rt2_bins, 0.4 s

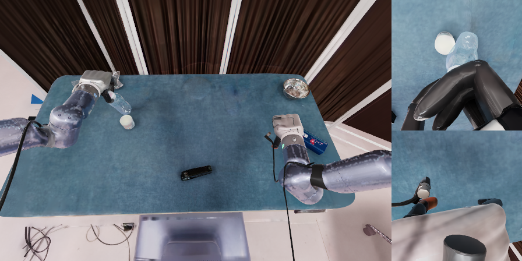R 439 -319 130, 7 -1 -100, 97 -21 7, 73, tips 1 82 133, -7 142 150, -15 76 83, -32 81 78, -49 78 72. L 587 297 198, 13 -19 -97, 99 8 12, 31, tips 6 92 119, 25 121 143, 24 81 83, 41 86 74, 58 82 68. Camera 146 -1 725, 48 -2 -88, -3 -100 1

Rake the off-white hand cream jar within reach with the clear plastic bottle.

0 128 128 128 128 128 128 43 128 128 128 128 128 128 128 128 128 128 128 128 128 128 128 125 156 144 125 142 156 255 128 128 128 128 128 128 128 128 128 128 128 128 128 128 128
